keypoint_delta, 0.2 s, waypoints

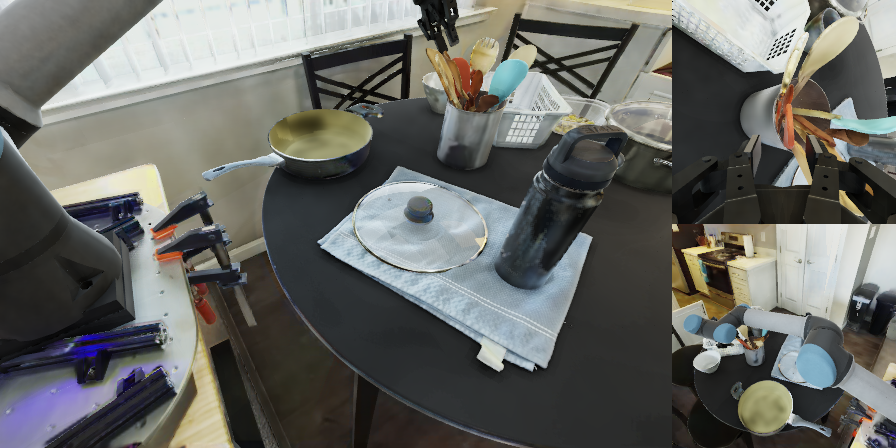R 255 231 854, 41 79 -46, 21 -57 -79, 41. Camera 484, -2 69 72, 100 4 0

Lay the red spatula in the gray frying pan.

R519528475501502506504497499
